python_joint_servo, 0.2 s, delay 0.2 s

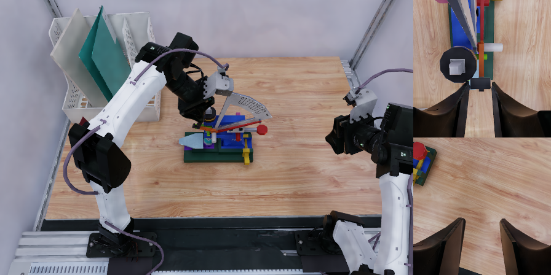R joints -16 44 56 -51 -28 -24, 228 -300 241, 78 26 -57, 34 -94 4, 40. L joints -29 104 113 -78 31 56, 305 65 239, -1 -59 -81, -100 2 0, 22. Camera -200 51 920, 53 0 -85, -1 -100 -1
right.servo_j([-0.277, 0.775, 0.980, -0.891, -0.481, -0.413])
right.gripper.move(0.040)
left.servo_j([-0.513, 1.821, 1.967, -1.370, 0.534, 0.985])
left.gripper.move(0.022)

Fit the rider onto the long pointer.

right.gripper.move(0.041)
left.servo_j([-0.502, 1.812, 1.937, -1.356, 0.548, 0.993])
left.gripper.move(0.000)
